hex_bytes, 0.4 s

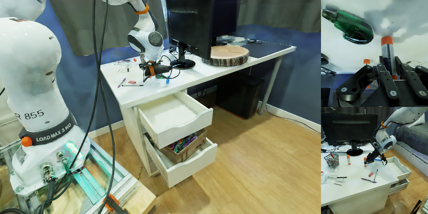R -111 377 994, -23 67 71, -95 0 -30, 27. Camera 432, -5 57 82, 100 9 0

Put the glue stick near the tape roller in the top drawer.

71B80572D8048057FBFF4
